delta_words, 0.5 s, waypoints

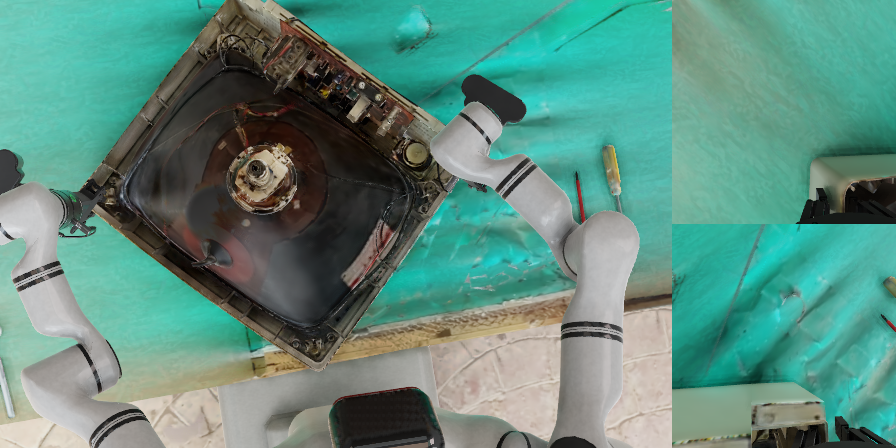R 319 1340 186, 21 98 -3, 81 -19 -56, 23. L -286 1359 138, 10 98 15, 57 -18 80, 23. Camera 1449, 8 99 8, 100 -8 0

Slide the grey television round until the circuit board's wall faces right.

R right 26 up 3 near 13 tipnear 2 cw 2 tipright 4 close 5 L right 19 up 7 away 25 tipaway 4 cw 1 tipright 2 close 5
